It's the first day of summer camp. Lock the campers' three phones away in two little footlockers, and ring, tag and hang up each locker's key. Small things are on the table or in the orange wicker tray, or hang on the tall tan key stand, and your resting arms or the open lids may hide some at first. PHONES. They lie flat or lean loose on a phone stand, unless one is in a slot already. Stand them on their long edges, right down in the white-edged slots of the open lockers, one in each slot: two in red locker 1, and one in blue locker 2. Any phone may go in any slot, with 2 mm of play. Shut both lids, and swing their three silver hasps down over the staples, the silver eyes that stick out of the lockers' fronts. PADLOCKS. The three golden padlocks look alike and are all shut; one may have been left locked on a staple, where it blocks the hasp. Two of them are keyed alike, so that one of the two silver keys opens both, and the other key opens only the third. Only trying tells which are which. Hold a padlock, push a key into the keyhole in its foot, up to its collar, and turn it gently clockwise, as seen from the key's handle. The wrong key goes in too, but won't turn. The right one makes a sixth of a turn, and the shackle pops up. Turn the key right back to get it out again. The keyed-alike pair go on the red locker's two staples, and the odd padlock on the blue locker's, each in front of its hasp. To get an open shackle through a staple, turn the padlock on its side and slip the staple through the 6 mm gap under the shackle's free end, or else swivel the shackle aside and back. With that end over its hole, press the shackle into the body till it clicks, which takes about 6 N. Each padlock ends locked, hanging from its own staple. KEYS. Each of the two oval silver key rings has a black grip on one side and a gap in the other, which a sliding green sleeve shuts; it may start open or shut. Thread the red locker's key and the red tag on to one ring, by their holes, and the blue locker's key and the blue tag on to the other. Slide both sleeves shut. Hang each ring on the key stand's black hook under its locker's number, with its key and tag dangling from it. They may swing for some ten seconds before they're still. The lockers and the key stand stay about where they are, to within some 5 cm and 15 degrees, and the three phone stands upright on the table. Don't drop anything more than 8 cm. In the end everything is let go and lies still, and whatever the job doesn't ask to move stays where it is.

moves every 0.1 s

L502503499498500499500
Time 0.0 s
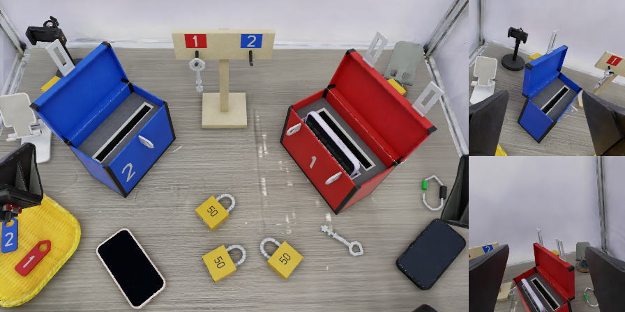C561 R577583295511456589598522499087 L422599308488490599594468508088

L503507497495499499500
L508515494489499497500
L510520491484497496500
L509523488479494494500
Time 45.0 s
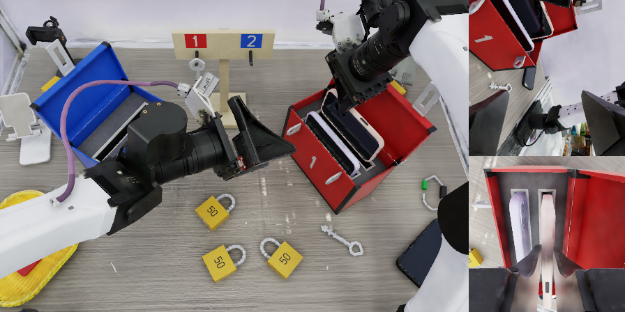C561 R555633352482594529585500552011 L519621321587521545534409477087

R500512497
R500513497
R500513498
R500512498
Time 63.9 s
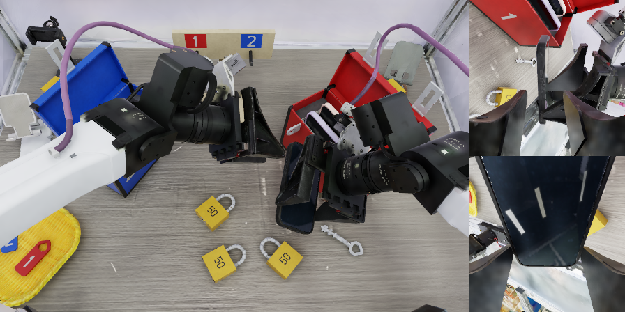C561 R529636302450583522584554488076 L517623322582551525556421476043

R489487506505499506490
R489487507505499506490
R490487506505499506490
R492489504504499505490
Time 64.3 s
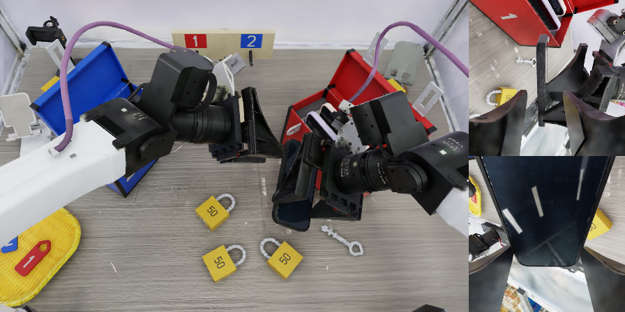C561 R527635303448582524582556489076 L517623322582551525556421476043

R495491503503499503490
R497493502
R499494501
R500494501
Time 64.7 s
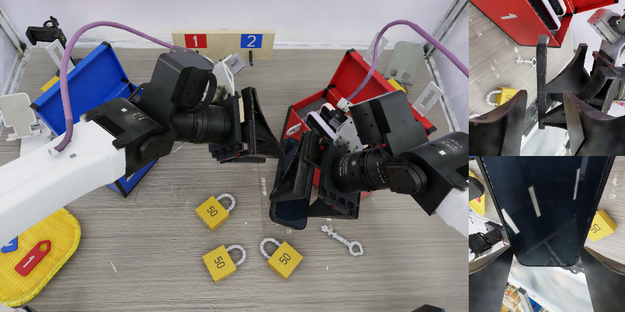C561 R526634304446580524581558491076 L517623322582551525556421476043

R500494501
R500495501
R501497500
hold
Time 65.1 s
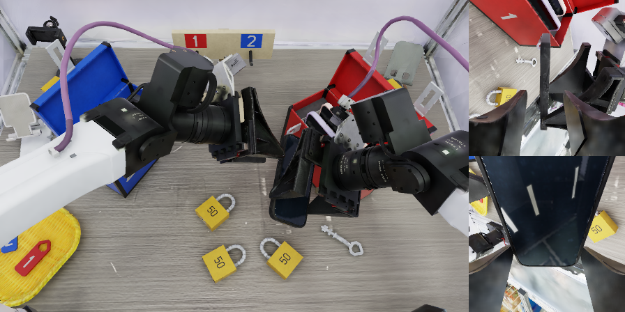C561 R526633304445579526581559492076 L517623322582551525556421476043

hold
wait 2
L504502500
L507505499
L511507500
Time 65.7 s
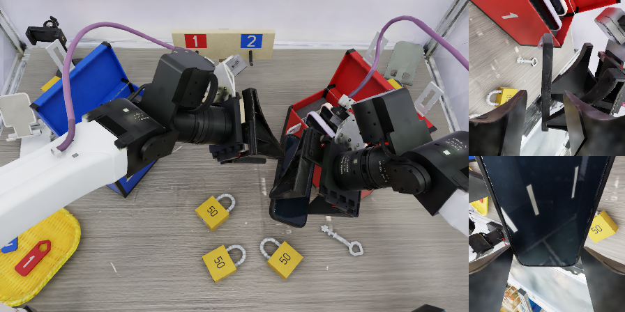C561 R526633304445579526581559492076 L518625322582552525557421476043

L513507500501499499500
L513506500
L512504501502498498500
L509505502
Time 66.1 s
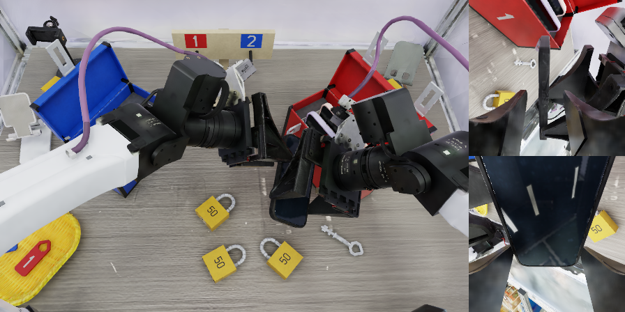C561 R526633304445579526581559492076 L521626321583551525556421475043

L508507502
L508510501
L508511500
L506509499
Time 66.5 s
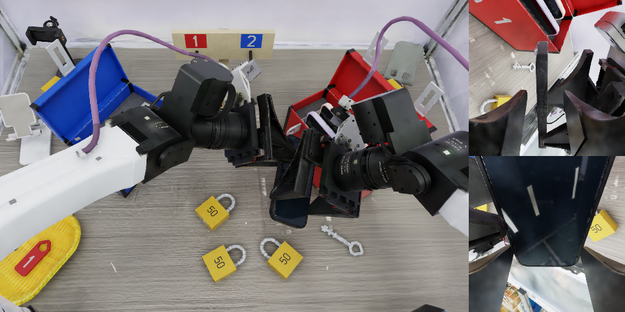C561 R526633304445580525581558491076 L524627322583550525556421475043

L503507499
L501505500
L500505500
L500505499
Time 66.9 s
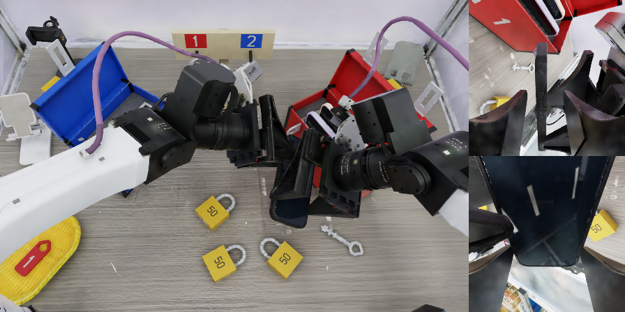C561 R526633304445580525581558491076 L524627322583550526555421475043

L500505499
L500505499
L500503499
hold
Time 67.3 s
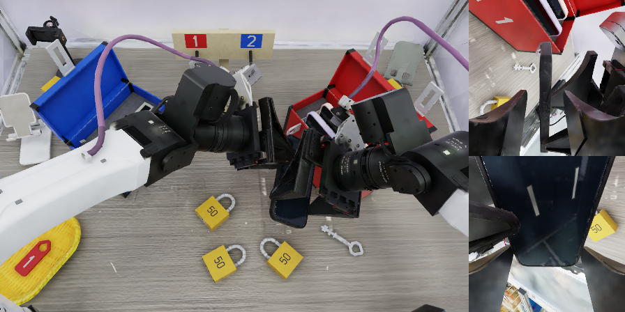C561 R526633304445580525581558491076 L524629322582550526556421476043

hold
hold
L500500499501500500460
L500500499501500500460
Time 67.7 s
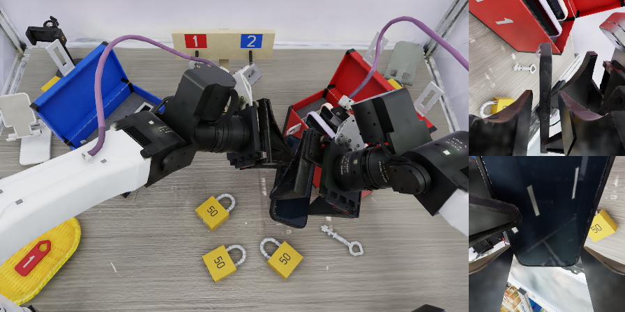C561 R526633304445580525581558491076 L524629322582550526556421476021

L500500499501500500471
L499499500501500500488
L499499500501500501488
L499499500500500501488
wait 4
R500500500500500500514
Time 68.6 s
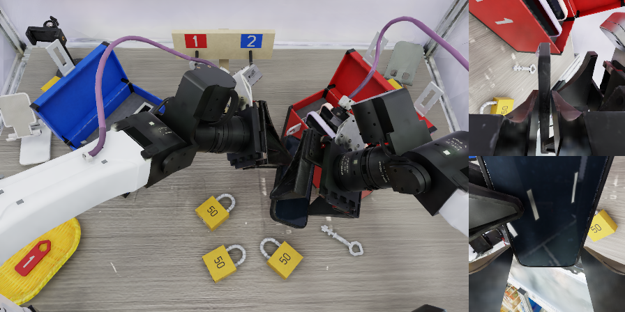C561 R526633304445580525581558491076 L525629322583550527556421476013

R500500500500500500512
R499500500500500500511
L502495500
L504491502502501496490
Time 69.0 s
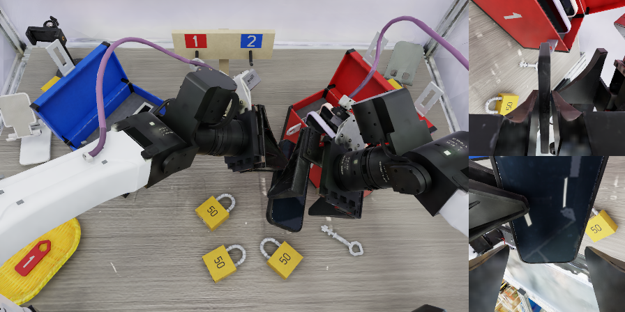C561 R526633304445580526581558492086 L523631321580554526559423478013

L505490503502501496490
L505490503502501496490
L505490503502501496490
L504491502502501496490
L504493502502501497490
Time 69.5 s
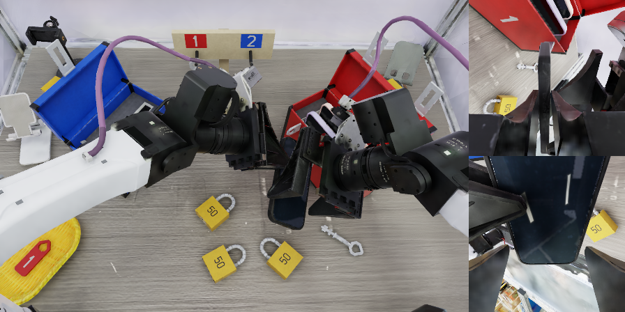C561 R526633304445580526581558492086 L524630322581552527558422476013

L502496500
L501497500
hold
hold
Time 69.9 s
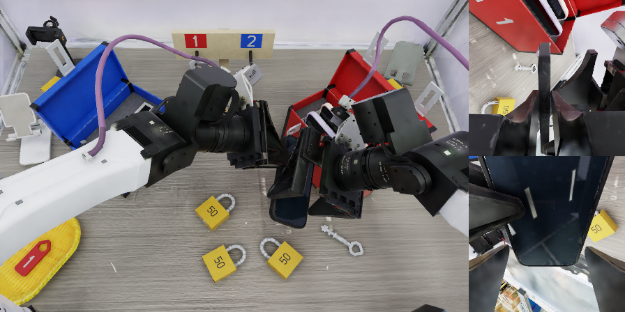C561 R526633304445580526581558492086 L524629322582550527556421475013

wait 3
R502498500
R504496499
R508489497 L498501500
R513485494 L497500501
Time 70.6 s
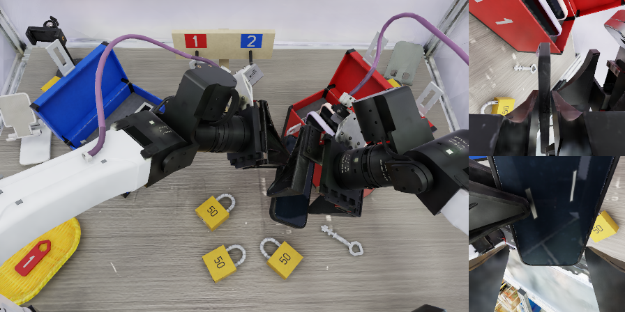C561 R526631304445579526581559492086 L525629322582550526556421475013

R517481490 L487497505500500504490
R520479487 L478494508501502508490
R519483486 L466490513502503512490
R516488486497498499500 L456491517503503516490
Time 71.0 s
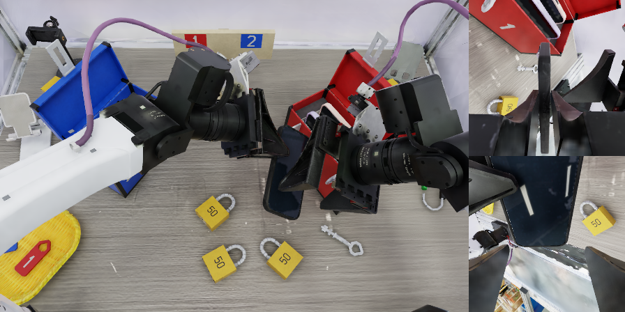C561 R529625304445578529580559492086 L522625324581552527558423472013

R512494487496498499500 L456498512501504517490
R509498489496498499500 L454503507499505519490
R507500491497498499500 L453508505498506521490
R506501492 L454511504497506521490
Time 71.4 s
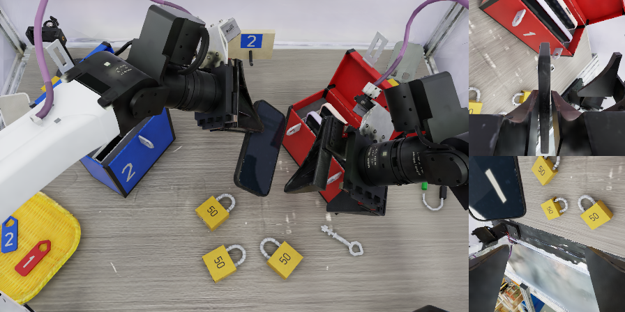C561 R531623302445579527581559492086 L510617332575560530567434466013

R505500493 L451512505497506522490
R505500494 L448513505496506522490
R505500495 L448513505496506523490
R504500496 L445514506497505523490
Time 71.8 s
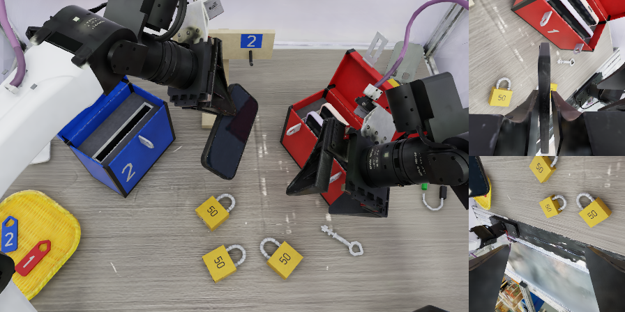C561 R532623301445580526581558491086 L498613338567568529574445461013

R502500497 L443515505497505524490
R501499498 L442516504496505525490
L441517505496505525490
L440520505496505526490
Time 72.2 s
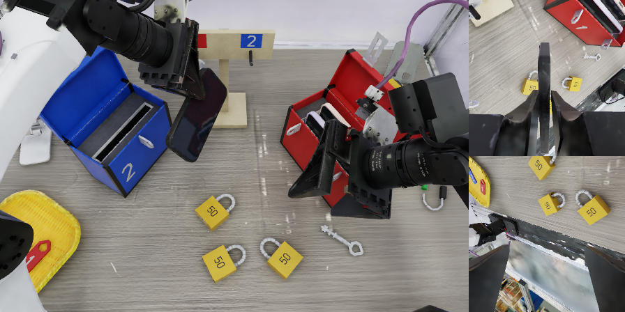C561 R532623300445580525581558492086 L485612345556577531580459456013

L440522503495505526490
L440524503495505526490
L440525503495505525490
L440527503495505525490
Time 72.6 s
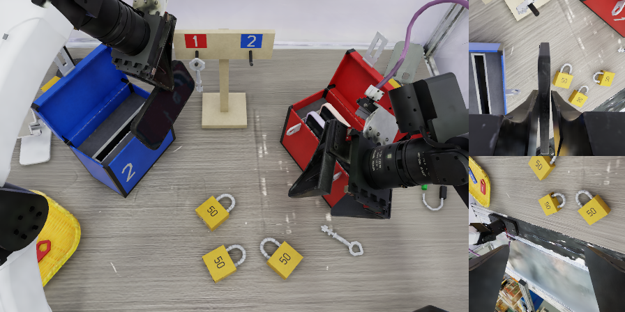C561 R532623300445580525581558492086 L472614351543584532584475452013

L440529503495505525490
L443530503495505524490
L448529502495504522490
L460524498494503518490
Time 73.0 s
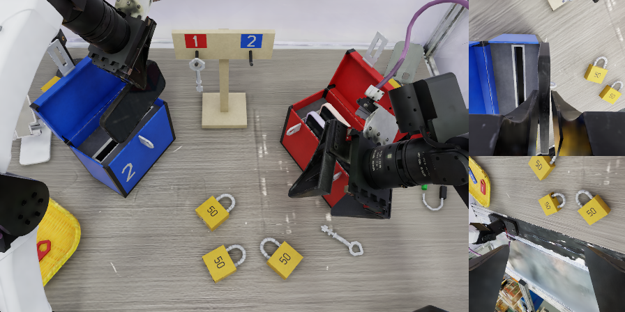C561 R532623300445580525581558492086 L459618355531589534586490449013

L467526496494503515490
L472529494493503514490
L473531494493502513490
L475523494495501511490
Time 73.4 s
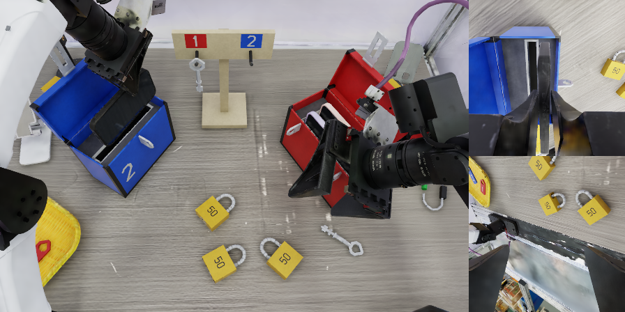C561 R532623300445580525581558492086 L454625356524592530585495447013

L479517495497500508490
L483512493498500507490
L485511491498500506490
L486507489498500506490
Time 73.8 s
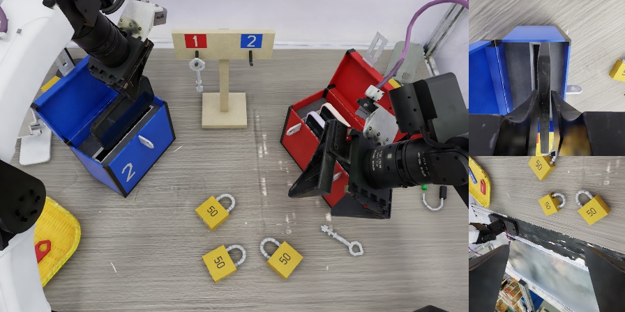C561 R532623300445580525581558492086 L453630358522593529585496447013

L486502489499500505490
L486501489499500505490
L486503489499500505490
L486503489499499505490
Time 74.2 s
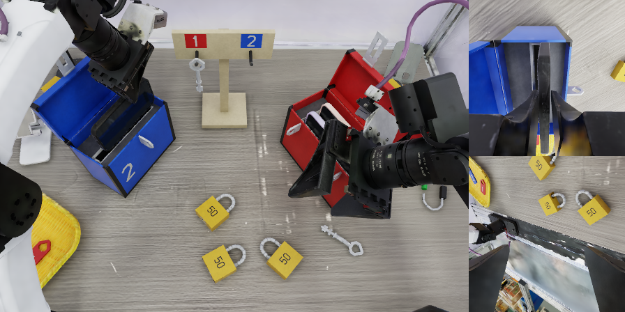C561 R532623300445580525581558492086 L453631357522593529584497447013

L486502489498499505490
L487500490498499505490
L487498490498499505490
L487498489498499505490
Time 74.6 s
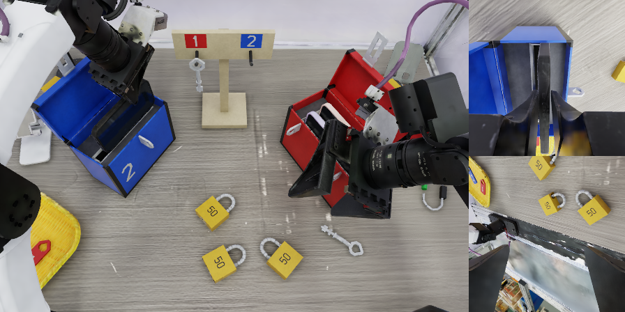C561 R532623300445580525581558492086 L453632357522593529585497447013

L487498490498499505490
L488498489498500504490
L490499490498500503490
L493500491497500503490
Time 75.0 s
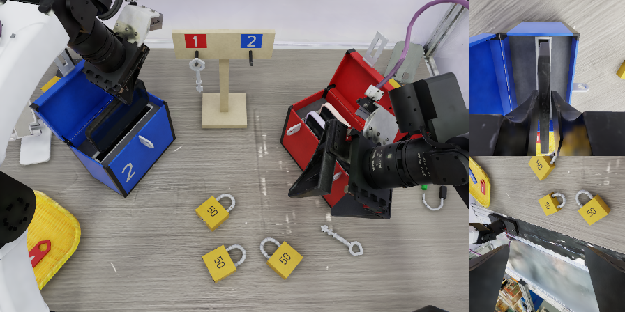C561 R532623300445580525581558492086 L450631356519593531585500447013

L496502493497500502490
L499504495
L501503498
L502503499
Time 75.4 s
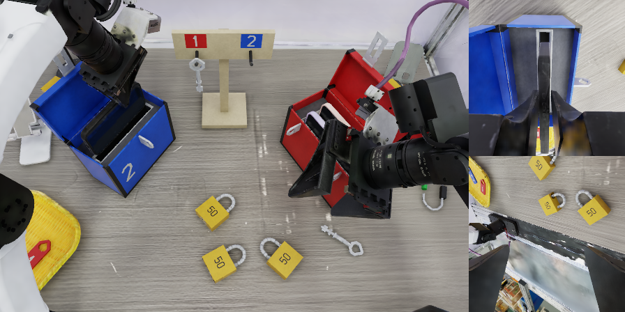C561 R532623300445580525581558492086 L449631355518594529585500447013

L502502500
L502502500
L502502501
L502502501
L502502501
L502502501
L502502501
L501502501
L501502501
L501502501
L501502501
L501502501
L501504502
L501506503
L501508504
L502510505500500499490
L502510504
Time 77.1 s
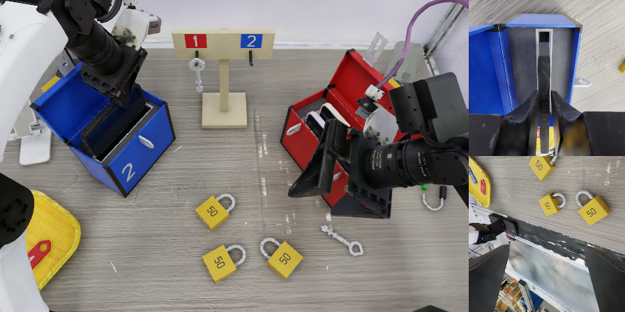C561 R532623300445580525581558492086 L449632355518594528585500447013

L502508504
L502505504
L503504504
L503504503
